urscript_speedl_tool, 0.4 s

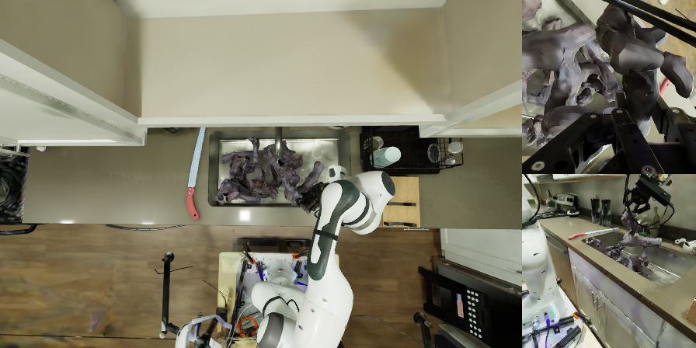R 102 903 -9, -61 78 -12, -54 -52 -66, 27. Camera 1150, -6 99 10, 100 6 0

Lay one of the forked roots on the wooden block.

speedl(in_tool([0.012, -0.029, -0.037, 0.14, 0.03, 0.33]), a=5)
rq_move(255)
